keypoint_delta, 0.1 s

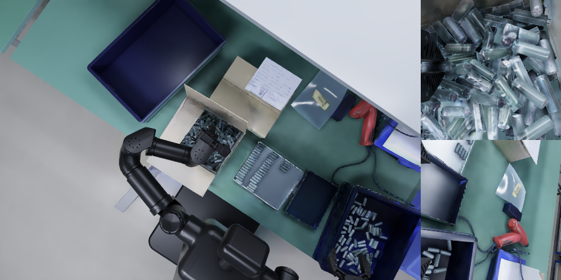R 574 1223 -396, 14 59 79, 98 0 -18, 108. L -2 1450 124, 3 93 38, -65 30 -70, 13. Camera 1513, 0 100 5, 100 0 0

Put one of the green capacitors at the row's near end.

L499495499505497505495502494
